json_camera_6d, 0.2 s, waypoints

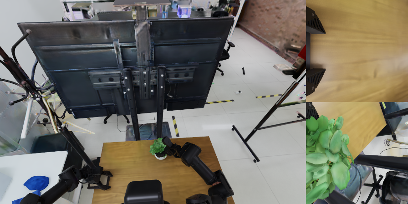R 46 375 1182, -57 19 80, 58 -60 55, 101. L -329 618 1118, 60 55 58, 3 71 -70, 72. Camera 1243, 0 -70 -71
{"right": {"position": [0.046, 0.375, 1.182], "rotation": [-0.589, -0.774, -0.232, 0.578, -0.604, 0.549], "gripper": 0.101}, "left": {"position": [-0.329, 0.618, 1.118], "rotation": [0.803, -0.439, -0.404, 0.034, 0.710, -0.704], "gripper": 0.072}}

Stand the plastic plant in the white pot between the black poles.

{"right": {"position": [0.018, 0.373, 1.185], "rotation": [-0.606, -0.755, -0.253, 0.538, -0.622, 0.569], "gripper": 0.066}, "left": {"position": [-0.329, 0.618, 1.118], "rotation": [0.803, -0.439, -0.403, 0.034, 0.709, -0.704], "gripper": 0.072}}
